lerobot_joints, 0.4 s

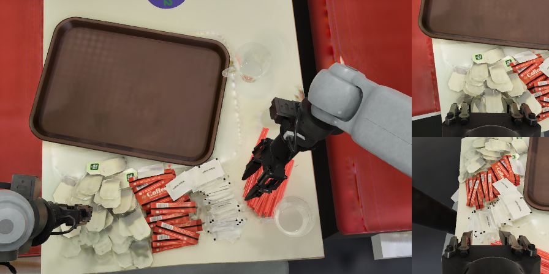R joints 41 45 -101 95 59 -21 -62, 342 -100 106, -41 42 -81, 91 14 -39, 50. L joints 134 1 -75 -139 -129 29 -52, 272 234 108, 26 -16 -95, -4 -99 16, 52. Camera 115 -34 1260, 27 2 -96, 8 -100 0
{"right_j1.pos": 41.4, "right_j2.pos": 45.3, "right_j3.pos": -100.7, "right_j4.pos": 94.7, "right_j5.pos": 59.4, "right_j6.pos": -21.3, "right_j7.pos": -61.9, "right_grip.pos": 56, "left_j1.pos": 133.8, "left_j2.pos": 0.8, "left_j3.pos": -75.4, "left_j4.pos": -139.3, "left_j5.pos": -128.8, "left_j6.pos": 29.2, "left_j7.pos": -52.1, "left_grip.pos": 58}

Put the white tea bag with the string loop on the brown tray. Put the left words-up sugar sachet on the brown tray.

{"right_j1.pos": 38.6, "right_j2.pos": 60.2, "right_j3.pos": -98.0, "right_j4.pos": 90.0, "right_j5.pos": 55.4, "right_j6.pos": -18.5, "right_j7.pos": -62.9, "right_grip.pos": 55, "left_j1.pos": 134.5, "left_j2.pos": 14.8, "left_j3.pos": -75.9, "left_j4.pos": -136.5, "left_j5.pos": -141.0, "left_j6.pos": 22.1, "left_j7.pos": -59.0, "left_grip.pos": 57}
